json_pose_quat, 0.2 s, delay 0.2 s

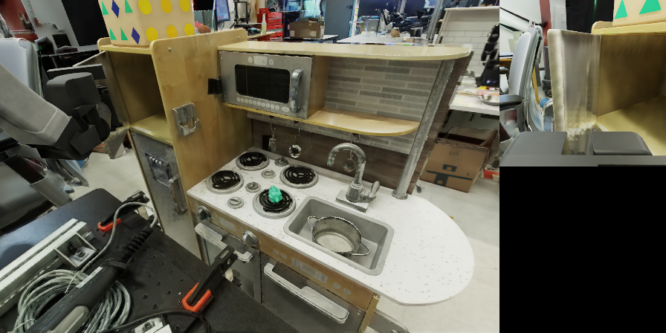R 407 346 359, 43 91 -1, 91 -43 0, 0. Camera 194 -328 580, 63 55 -54, 64 -77 -4
{"arm": {"position": [0.407, 0.346, 0.359], "rotation": [0.378, -0.599, -0.380, -0.595], "gripper": 0.000}}

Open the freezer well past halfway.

{"arm": {"position": [0.370, 0.362, 0.366], "rotation": [0.359, -0.611, -0.355, -0.609], "gripper": 0.003}}
